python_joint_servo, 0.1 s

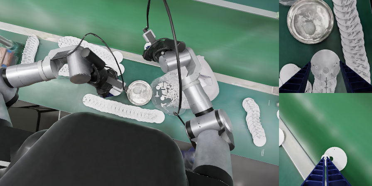R joints -46 -21 35 -70 -47 50 -108, 509 -3 50, 43 51 -74, 77 -63 1, 5. L joints -37 55 -52 -115 69 68 133, 259 101 62, -9 -39 -92, -98 20 1, 65. Camera 160 -41 859, 13 3 -99, 23 -97 0
right.servo_j([-0.797, -0.364, 0.619, -1.227, -0.813, 0.873, -1.882])
right.gripper.move(0.005)
left.servo_j([-0.650, 0.961, -0.902, -2.002, 1.196, 1.193, 2.324])
left.gripper.move(0.065)

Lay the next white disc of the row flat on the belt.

right.servo_j([-0.797, -0.354, 0.622, -1.191, -0.823, 0.849, -1.908])
right.gripper.move(0.000)
left.gripper.move(0.058)
